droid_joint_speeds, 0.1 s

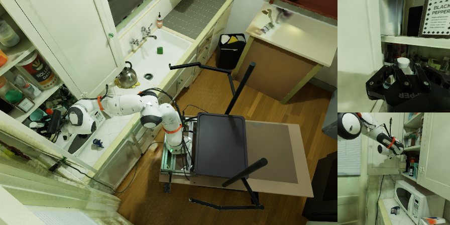R joints 7 11 4 -87 -142 170 -40, 794 174 595, 100 8 -1, 8 -100 2, 39. Camera -25 549 1644, 5 -46 -89, -99 -11 0

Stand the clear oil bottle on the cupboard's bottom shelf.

[-0.03, 0.55, -0.10, 0.73, 0.33, 0.23, -0.33, 1.00]
